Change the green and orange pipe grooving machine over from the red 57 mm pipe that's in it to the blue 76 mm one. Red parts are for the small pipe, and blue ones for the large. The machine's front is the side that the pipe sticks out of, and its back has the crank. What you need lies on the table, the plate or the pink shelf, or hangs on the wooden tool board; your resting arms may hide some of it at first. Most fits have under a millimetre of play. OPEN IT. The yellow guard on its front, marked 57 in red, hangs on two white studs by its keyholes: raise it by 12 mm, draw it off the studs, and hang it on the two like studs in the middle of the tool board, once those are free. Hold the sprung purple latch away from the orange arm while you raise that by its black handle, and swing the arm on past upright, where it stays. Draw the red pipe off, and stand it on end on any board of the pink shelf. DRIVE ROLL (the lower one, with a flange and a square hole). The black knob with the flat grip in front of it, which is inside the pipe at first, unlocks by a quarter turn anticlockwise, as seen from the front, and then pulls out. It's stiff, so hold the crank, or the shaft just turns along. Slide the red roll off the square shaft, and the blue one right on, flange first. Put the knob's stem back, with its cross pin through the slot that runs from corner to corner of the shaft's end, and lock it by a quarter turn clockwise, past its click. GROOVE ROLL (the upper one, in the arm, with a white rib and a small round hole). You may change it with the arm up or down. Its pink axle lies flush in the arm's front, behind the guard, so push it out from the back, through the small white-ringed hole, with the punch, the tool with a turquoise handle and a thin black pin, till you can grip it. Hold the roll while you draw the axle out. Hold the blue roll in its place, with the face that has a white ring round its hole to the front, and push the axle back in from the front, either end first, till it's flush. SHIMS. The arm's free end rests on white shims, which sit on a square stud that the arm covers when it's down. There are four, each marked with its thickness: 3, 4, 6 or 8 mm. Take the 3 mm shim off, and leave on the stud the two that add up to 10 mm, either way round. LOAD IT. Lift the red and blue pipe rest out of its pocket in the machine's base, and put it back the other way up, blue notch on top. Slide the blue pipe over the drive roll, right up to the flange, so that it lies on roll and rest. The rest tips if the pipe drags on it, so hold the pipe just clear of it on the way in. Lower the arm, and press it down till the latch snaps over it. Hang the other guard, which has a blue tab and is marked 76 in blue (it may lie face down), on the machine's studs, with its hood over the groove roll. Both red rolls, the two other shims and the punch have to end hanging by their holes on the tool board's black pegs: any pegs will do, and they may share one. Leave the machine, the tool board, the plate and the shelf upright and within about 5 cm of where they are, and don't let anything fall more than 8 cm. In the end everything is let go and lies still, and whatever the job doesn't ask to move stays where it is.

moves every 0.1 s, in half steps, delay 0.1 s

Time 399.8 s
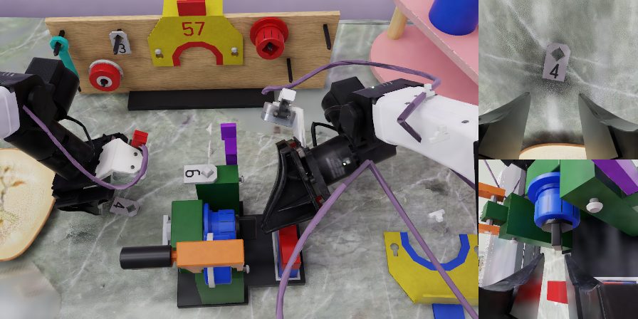C559 R505647314410526466496574567024 L444667331545589494489499401056

L502494506502528490500
L504492502501520489500
L504488499500512490500
L507486499498508491500
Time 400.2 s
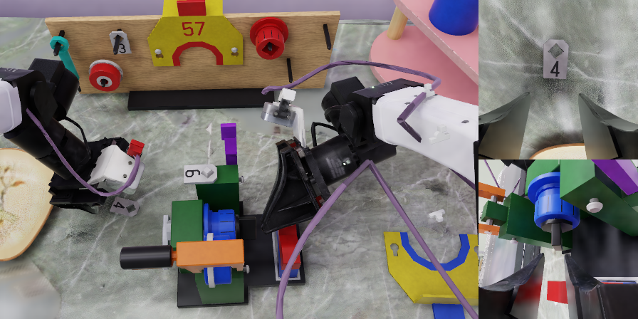C559 R505647314410526466496574567024 L443668332544589490477501403056

L507486499498506491500
L510486500498504491500
L509486498497504493500
L509488498497502493500
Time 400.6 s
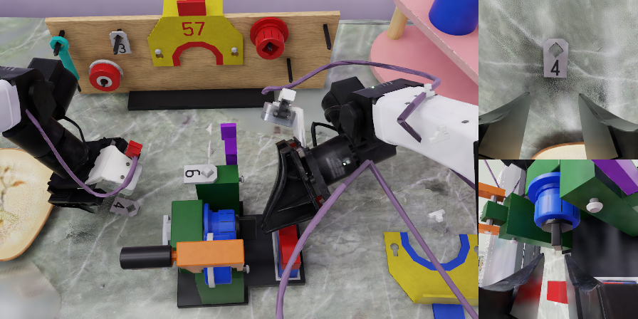C559 R505647314410526466496574567024 L443668332544589490475501403056

L506492498497500493500
L503498495
L502500496
hold
